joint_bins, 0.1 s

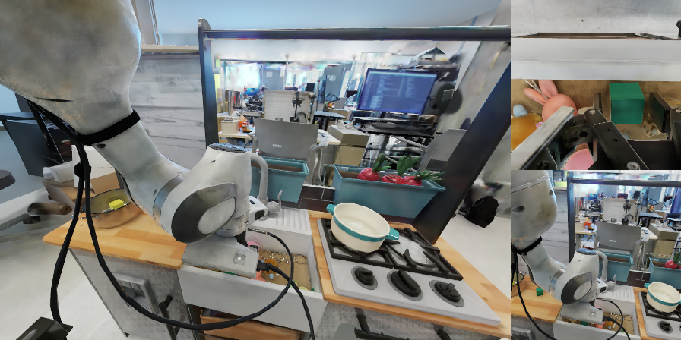R joints -16 73 -3 -85 9 158 -28, 590 -209 98, -1 -1 -100, -5 100 -1, 45. Camera 328 -305 528, 89 15 -43, 18 -98 5

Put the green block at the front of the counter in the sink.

128 121 128 122 128 127 128 136
